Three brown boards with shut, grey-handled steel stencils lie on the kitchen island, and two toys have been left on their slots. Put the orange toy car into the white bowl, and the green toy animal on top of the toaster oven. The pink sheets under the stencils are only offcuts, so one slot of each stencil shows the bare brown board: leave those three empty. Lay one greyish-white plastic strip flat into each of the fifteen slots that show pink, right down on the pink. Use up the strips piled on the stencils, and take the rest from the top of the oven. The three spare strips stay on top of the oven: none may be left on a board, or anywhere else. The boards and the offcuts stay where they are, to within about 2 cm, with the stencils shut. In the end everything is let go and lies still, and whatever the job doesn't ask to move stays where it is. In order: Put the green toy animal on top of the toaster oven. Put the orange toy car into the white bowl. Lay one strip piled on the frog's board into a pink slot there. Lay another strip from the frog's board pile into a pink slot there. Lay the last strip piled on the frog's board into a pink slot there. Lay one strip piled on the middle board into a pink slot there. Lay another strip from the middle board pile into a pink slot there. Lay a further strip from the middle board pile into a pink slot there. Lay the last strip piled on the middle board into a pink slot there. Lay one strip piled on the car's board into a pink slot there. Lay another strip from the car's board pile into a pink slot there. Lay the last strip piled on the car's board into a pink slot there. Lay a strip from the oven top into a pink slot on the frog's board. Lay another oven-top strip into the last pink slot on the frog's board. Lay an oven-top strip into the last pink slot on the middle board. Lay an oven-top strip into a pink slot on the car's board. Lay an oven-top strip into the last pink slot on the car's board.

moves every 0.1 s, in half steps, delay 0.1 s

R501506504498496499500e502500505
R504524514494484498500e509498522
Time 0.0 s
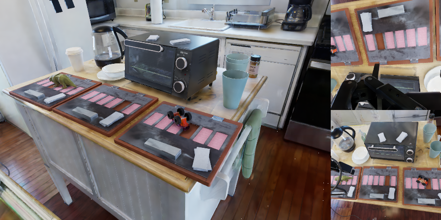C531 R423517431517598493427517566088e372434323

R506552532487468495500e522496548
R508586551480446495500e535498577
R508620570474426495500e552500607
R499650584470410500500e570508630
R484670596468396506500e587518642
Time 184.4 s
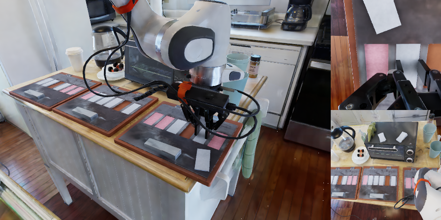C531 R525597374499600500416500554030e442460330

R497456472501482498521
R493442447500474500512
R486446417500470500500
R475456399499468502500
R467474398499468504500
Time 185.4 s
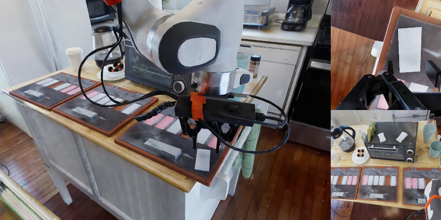C531 R524592352499600500404499528053e437455320

R487508481501488498500
R491508482499490497500
R495508484499492497500
R498510489499494497500
R500514494
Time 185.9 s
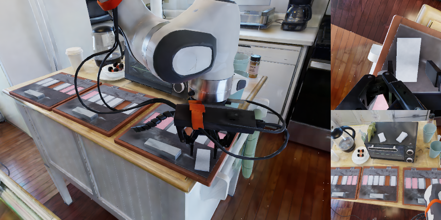C531 R522594350499600500402499521053e437455318

R502518494
R502516494
R502510494
R504506495
R504502495
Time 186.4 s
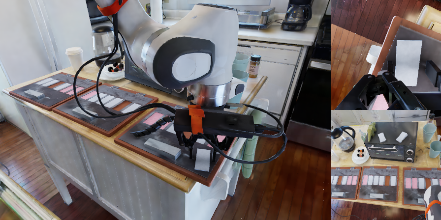C531 R522596350499600500402499520053e438456318

R504500495
R504500495
R504500495
hold
hold
hold
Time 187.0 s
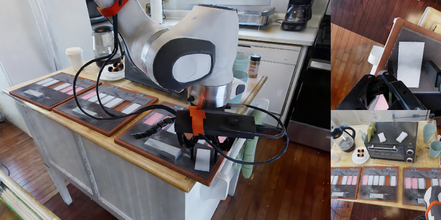C531 R522596349500600500402500520053e438456318

hold
hold
R497500501500502500495
R496502501500504500495
R496502501
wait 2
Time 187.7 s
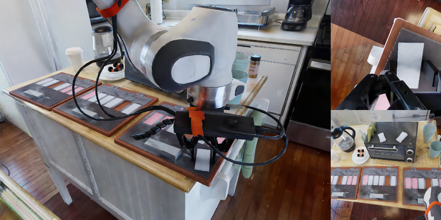C531 R522597349500600500402500520048e438456318

hold
hold
hold
hold
hold
